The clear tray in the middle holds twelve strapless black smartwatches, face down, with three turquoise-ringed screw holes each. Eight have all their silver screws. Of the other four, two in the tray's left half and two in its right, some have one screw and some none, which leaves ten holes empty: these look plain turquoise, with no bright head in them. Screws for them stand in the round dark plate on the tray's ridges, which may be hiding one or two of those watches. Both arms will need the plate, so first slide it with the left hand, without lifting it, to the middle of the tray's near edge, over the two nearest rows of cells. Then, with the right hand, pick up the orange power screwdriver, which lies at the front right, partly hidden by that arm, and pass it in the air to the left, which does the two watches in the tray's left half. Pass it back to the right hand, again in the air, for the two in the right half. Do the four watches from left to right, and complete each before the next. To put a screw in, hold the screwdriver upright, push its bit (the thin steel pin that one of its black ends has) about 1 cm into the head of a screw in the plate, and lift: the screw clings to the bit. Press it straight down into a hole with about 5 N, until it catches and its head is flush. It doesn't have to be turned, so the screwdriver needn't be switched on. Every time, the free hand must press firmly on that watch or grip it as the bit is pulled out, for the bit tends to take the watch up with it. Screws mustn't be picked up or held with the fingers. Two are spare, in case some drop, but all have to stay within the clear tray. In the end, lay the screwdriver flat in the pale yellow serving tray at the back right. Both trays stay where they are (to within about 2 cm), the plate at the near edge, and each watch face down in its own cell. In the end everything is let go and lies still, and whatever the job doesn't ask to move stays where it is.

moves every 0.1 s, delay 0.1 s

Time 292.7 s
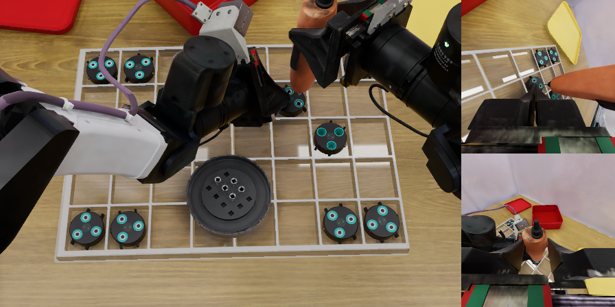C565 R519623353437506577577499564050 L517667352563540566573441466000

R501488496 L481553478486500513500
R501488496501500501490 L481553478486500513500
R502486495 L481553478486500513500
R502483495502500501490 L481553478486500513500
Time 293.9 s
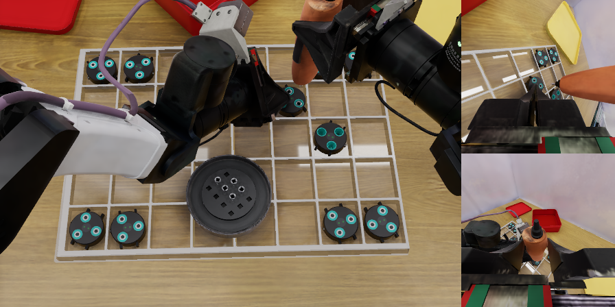C565 R520619352437503577577498564050 L517667352563540567573441466000

R500492499 L481553478486500513500
R500494500 L481553478486500513500
R499496501 L481553478486500512500
L481553478485500513500
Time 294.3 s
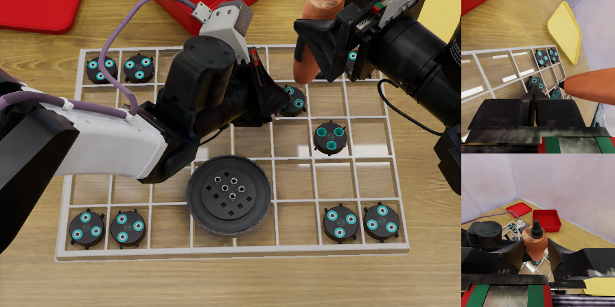C565 R520617351437503577577498564050 L517667352563540567573441466000

L481553478486500513500
L481553478485500513500
L481553478486500513500
L485539484489500510500
L490525489492500506500
L491522490493500506500
L495510495496500503500
L498498499499500501500
L498495499
L498493499
L497488497
L495484495498501501500
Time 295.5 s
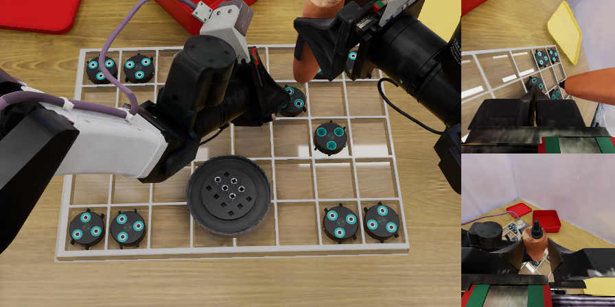C565 R520616351437502577577498564050 L518667352563540566573441466000

L489477488496504503500
R500501500 L484471483495507504500
R497501494500498501490 L477467475494510505500
R494500489500497501490 L472469468494513506500
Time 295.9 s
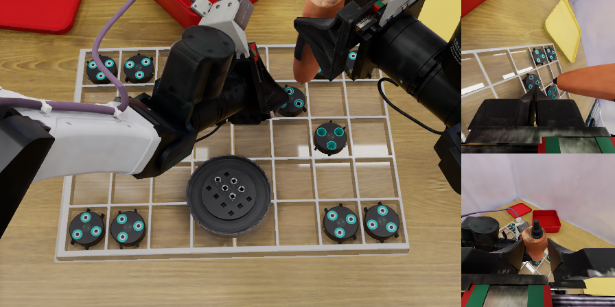C565 R520616351437502577577498563050 L517661349564543563573441466000

R492500485500496501490 L467479466493513507500
R486498472500493501490 L462493461491515509500
R480497460500490502490 L461502457489517509500
R478498453499488502490 L462506455489518509500
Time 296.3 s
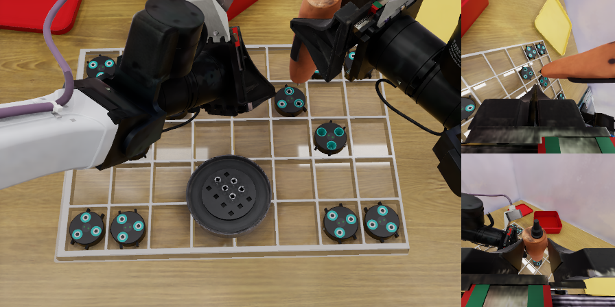C565 R518615349435501576576498565050 L510650343569546555571442460000

R478503450498488501490 L461507455489519509500
R479507451497488500490 L462506454490520508500
R480512453497489499490 L464507456491520507500
R479514453496490499490 L461510455492519506500
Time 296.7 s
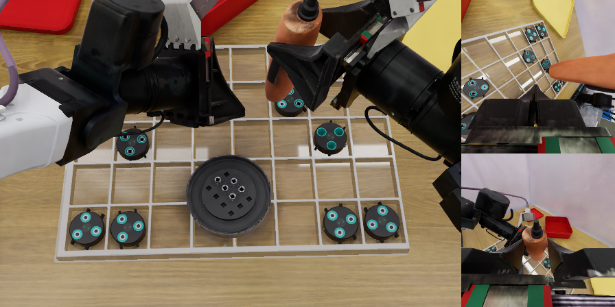C565 R510609336427495568568497573050 L500648335573554542569444453000

R480515455496492498490 L461512456492518506500
R485516464496495498490 L466512461493516505500
R487520470495497497490 L471512466494512503500
R490524478494499496490 L476514469494510502500
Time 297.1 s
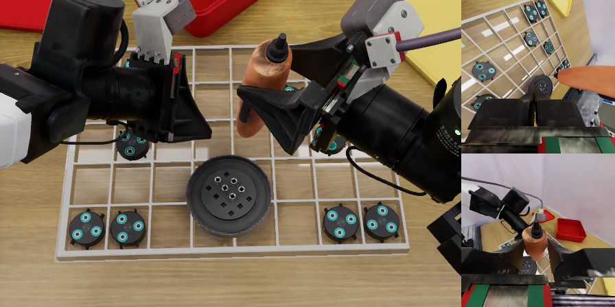C565 R502607324421494561561497579050 L491649328574559531565446447000

R491528480494499495490 L478515471494507502500
R492529482494499495490 L480513475494506501500
R496526485495499495490 L484510479495505501500
R497523487496500496490 L487507482496504500500
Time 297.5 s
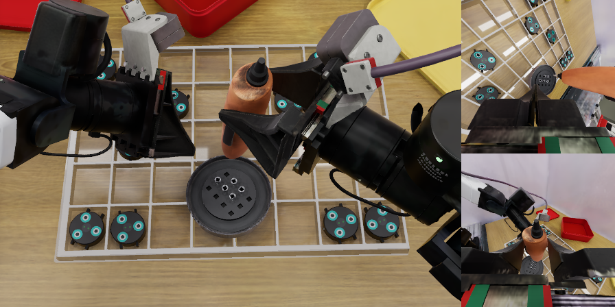C565 R498609319419496559559498581050 L486652324574562525564446446000

R498521488496499496490 L490505483496503500500
R498521488496499496490 L491504484496503499500
R497521487496498496490 L492504485497502499500
R497521487496498496490 L492504486497502499500
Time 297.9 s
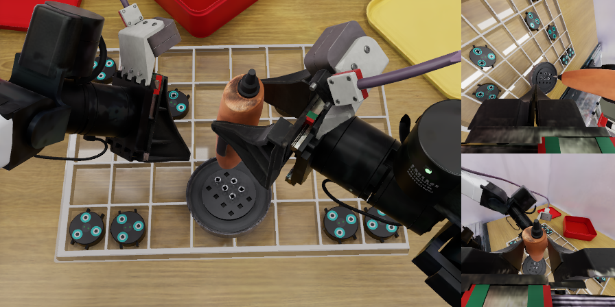C565 R496611317419498558559499581050 L485653322574563524564446445000

R498520488497498496490 L492504486497502499500
R500520490497499496490 L493503488497502499500
R502520493497499496490 L493503489497502499500
R502520493497500496490 L494502490497502499500
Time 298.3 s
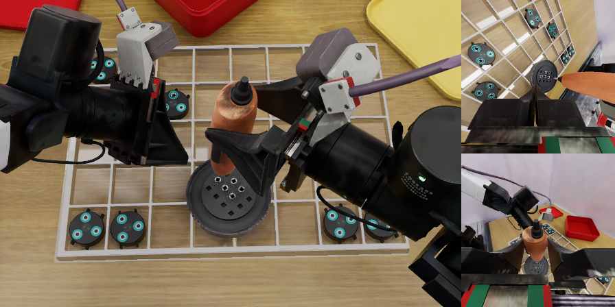C565 R495611315418498558558499582050 L484654321574563523563445446000

R503520493497499496490 L496502492
R503519493497499497490 L499501495
R502517494497499497490 L500501497
R501509496
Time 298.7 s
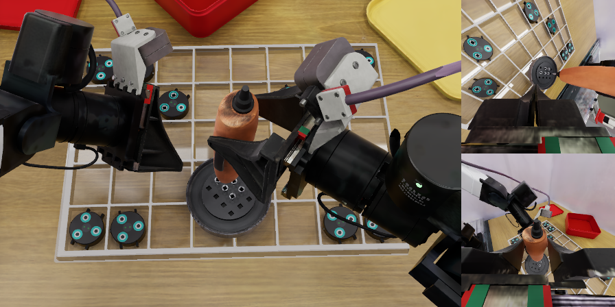C565 R496616314418502558558500582050 L482654319575563521562443446000

R499501498
R499497499
R500498500
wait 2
R499500500
hold
R498504501499500500490
R497508501498500499490
R496512502497500498490
R496517503496500497490
R495520504496500496490
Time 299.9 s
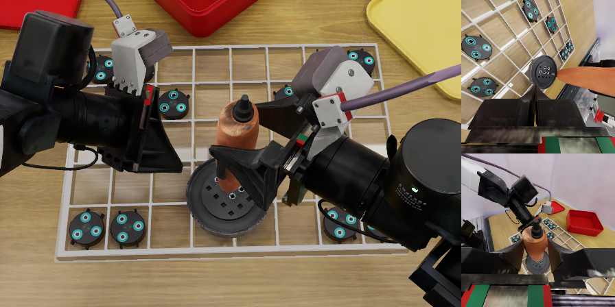C565 R495618314418504557557500582050 L482654319575563520562443446000

R496520504496500496490
R496520503496500496490
R497521503495500495490
R499526501494500494490
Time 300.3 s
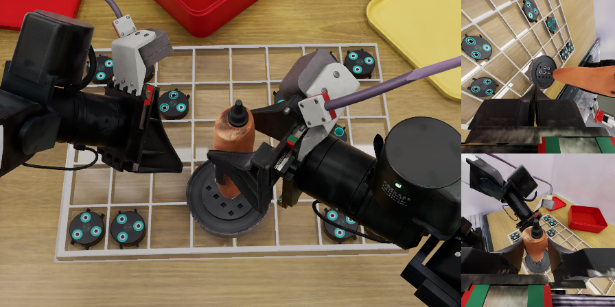C565 R495622315418508557557501582050 L482654319575563520562443446000

R501531500493500493490
R503535498492500492490
R505542496491500490490
R505540496491500491490
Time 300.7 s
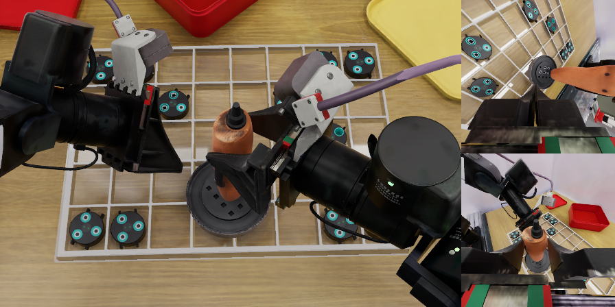C565 R494623315418509557557501582050 L482654319575563520562443446000

R505539496491500491490
R503529498493500493490
R501519499495500495490
R500509500497500497490
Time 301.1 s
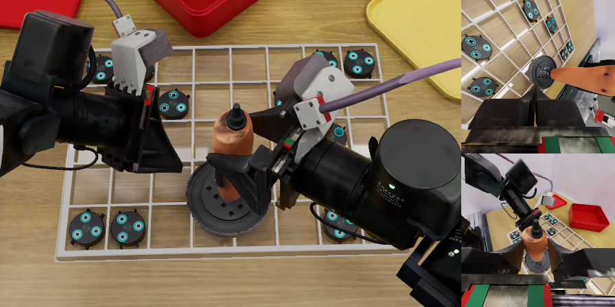C565 R495623315418508557557501582050 L482654319575563520562443446000

R500500501499500499490
R500495500500500501490
R501490499501500502490
R502484498502500503490
R503479497503500504490
R505474497505500505490
R506471496506500506490
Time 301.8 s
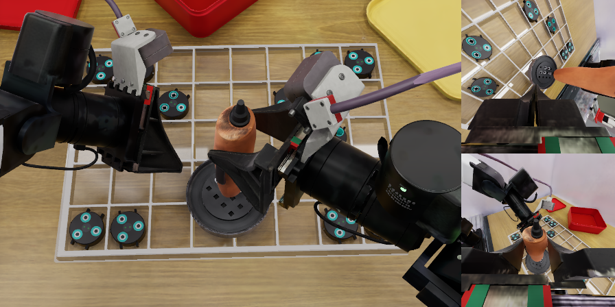C565 R495619314418504557557501582050 L482654319575563520562443446000

R517475505506504505490 L501499502500499500500
R528479514507508504490 L501498503499497499500
R537489523506512502490 L509493508499496497500
R542498530505514500490 L517488513500496496500
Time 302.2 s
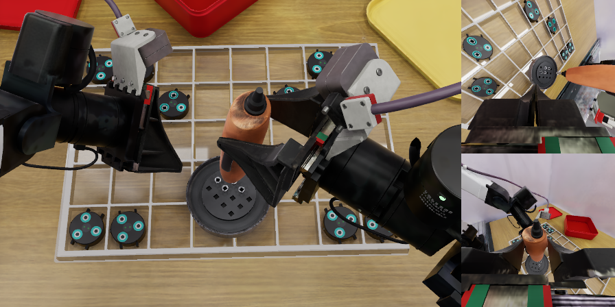C565 R500611314420495560560499580050 L482654319575563521563443447000

R540502530504514499490 L524484516501496494500
R537503528505512499490 L534481520501497492500
R535501526505510499490 L540482521501498491500
R534499524506509499490 L544482524501498490500
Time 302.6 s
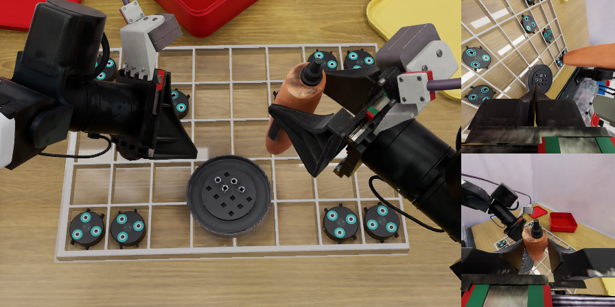C565 R513612323430495571572499570050 L488651323577559523562440449000

R524496518506506499490 L535486519501498492500
R520499516504504499490 L536489519501498491500
R517504516503502498490 L538493520501498491500
R519509519501502498490 L544495522501499490500
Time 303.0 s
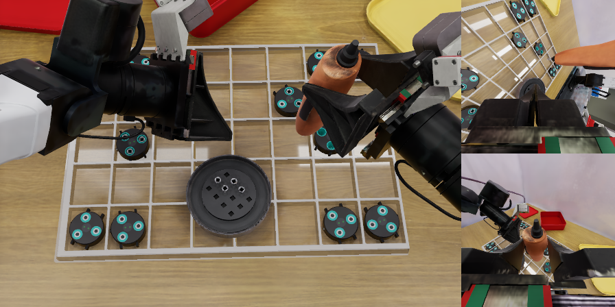C565 R521613329436494577577497564050 L499648328581554524558436450000

R520516521499502497490 L545502520500499491500
R515519519497501497490 L540504517500499492500
R512518515497500497490 L534504515500499494500
R509514513498500497490 L528503513501499495500
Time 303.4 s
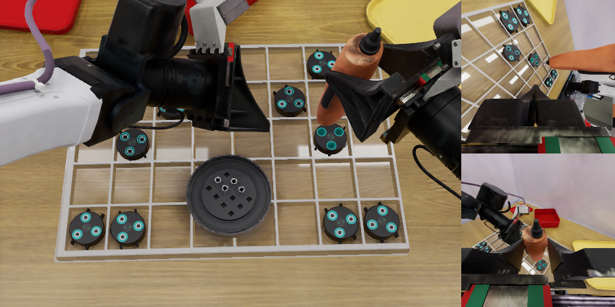C565 R528618335439498580580498561050 L512653332584549522554431452000

R507509510 L523499511502500495500
R506506510500500498490 L519499509502500496500
R506505509 L516500507501500497500
R506504509500500499490 L514501506
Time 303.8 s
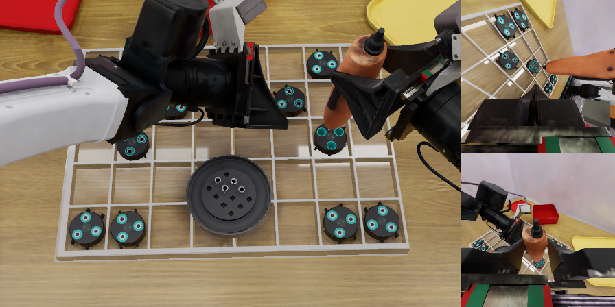C565 R530621336440501580580499560050 L516654334585548522552430452000

R506503510 L514502504
R505502509500501499490 L513502503
R505502509 L513502503501501498500
R504500509 L512501504
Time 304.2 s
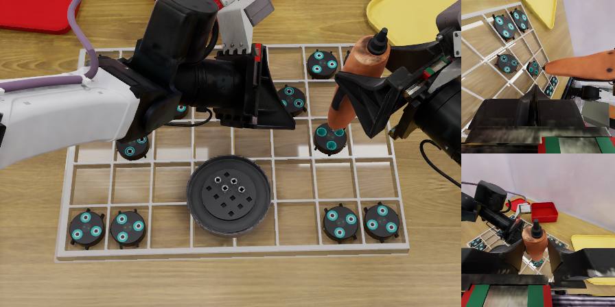C565 R531622338440502580580499560050 L518656335585548522552429452000

R504500508 L510499504
R503499508 L508497502
R502496506 L507496501
R502496506 L507495501
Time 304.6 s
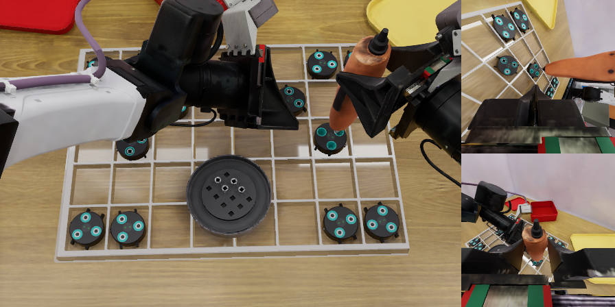C565 R532624338441503580580500560050 L519658336585548522552429452000

R502496506 L507496501
R502496506 L507496501
R502496506 L506496501
R501495504 L504498501
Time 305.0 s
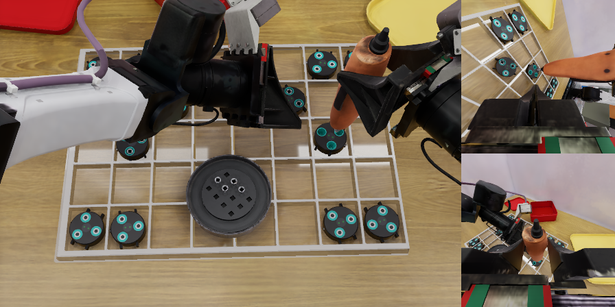C565 R532624339441504580580500559050 L521657336586546522551429452000

R500493503
R499492502
R500493502
R500496501
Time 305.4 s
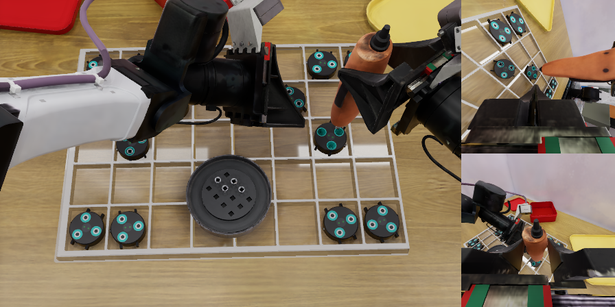C565 R532623340440503580580499560050 L521657336586546522550429451000

hold
hold
hold
R501501500 L503501505500492500500
L506502511500484499500
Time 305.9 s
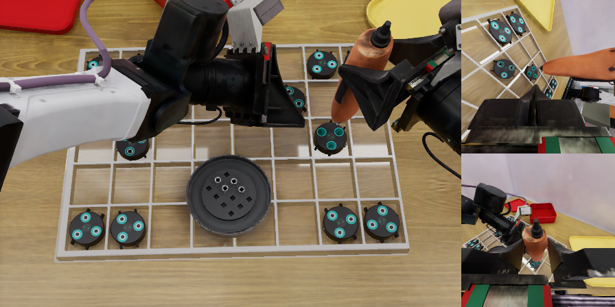C565 R532622340440502580580498560050 L521657336586546522550429451000

R502501500 L511506510499478499500
R503501501 L513512505498475500500
R502501500 L513519501497480501500
L513521501497485502500
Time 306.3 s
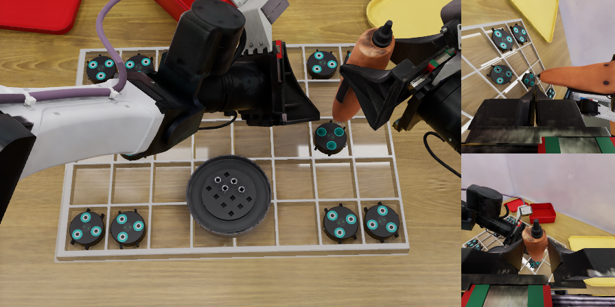C565 R533622340441502580580498559050 L527656338582544536556428459000

R500501500 L508518504498490501500
R500502500500500499490 L504514506499493501500
R500504500499500498490 L502505506500495500500
R500507501 L501499506501497500500
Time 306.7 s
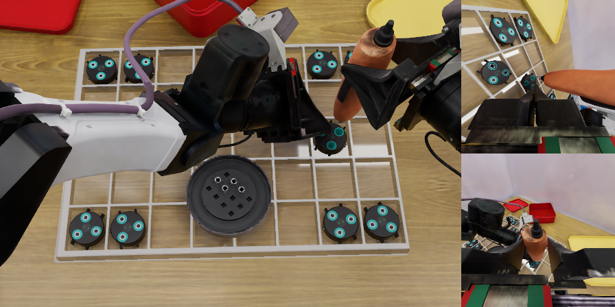C565 R533622340441502580580498559050 L530662337579547540560428466000

R499512502497500498490 L501496504
R499518503495500498490 L501497503
R499520503494500498490 L500501502
R499519503494500498490 L499505501
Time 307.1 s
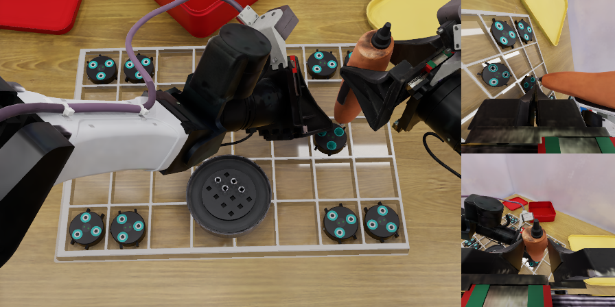C565 R533625341441504580580498559050 L531661338578546542561428466000

R499517502495500498490 L499510500499499502500
R499518502494500498490 L498514499498499502500
R500521501493500498490 L497519498497499503500
R500523499492500498490 L496521497496499504500
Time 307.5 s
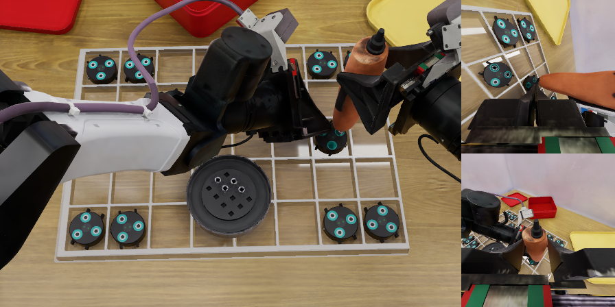C565 R533629341441508580580499560050 L531664338578548542562428467000

R501528496490500497490 L492526494495499506500
R502533492488500497490 L489531490494499508500
R503540490486500496490 L485537487492499509500
R504547487483500495490 L481547483490499512500
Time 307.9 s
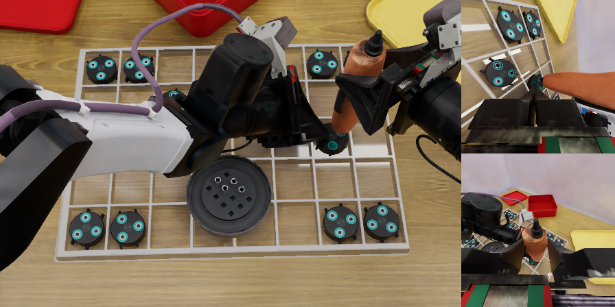C565 R533630342441509580580500560050 L530667338577550541563429469000

R504550486483500495490 L480550482489499512500
R504553485482500495490 L478553480489500513500
R504552486482500495490 L478553479489500514500
R504550486483500495490 L477553479488500514500
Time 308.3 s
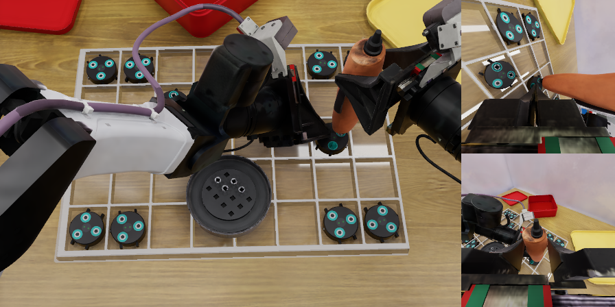C565 R533630342440509580580499560050 L531667338578548541561428468000

R504540489486500496490 L476553478488500515500
R503529491490501497490 L476553478488500515500
R502516494494501498490 L476553478488500515500
R501502498498501499490 L476553478488500515500
R502497497500500500490 L476553478488500515500
R502492496501500500490 L476553478488500515500
R502487495503501501490 L476553478488500515500
R502482495504500501490 L476553478488499515500
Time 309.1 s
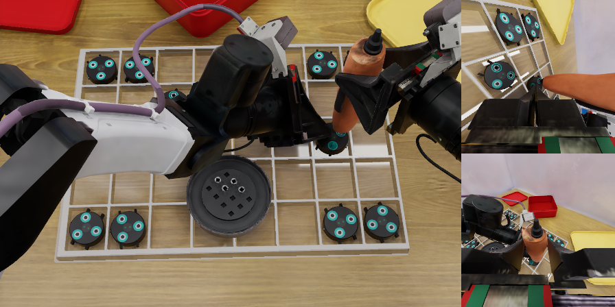C565 R533629342440508580580499560050 L531667338578548541561428468000

R502480494505500501490 L476553478488500515500
R502481494505500501490 L476553478488500515500
R502483494504500501490 L476553478488500515500
R501486495503500501490 L476553478488500515500
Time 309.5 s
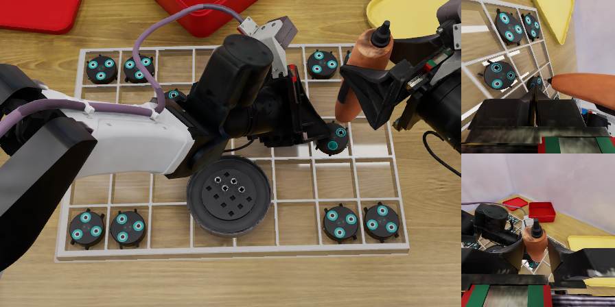C565 R533623341440502580580496560050 L531667338578548541561428468000

R501492496 L476553478488500515500
R501494496501500501490 L476553478488500515500
R501493496501500501490 L476553478488500515500
R501491496502500501490 L476553478488500515500
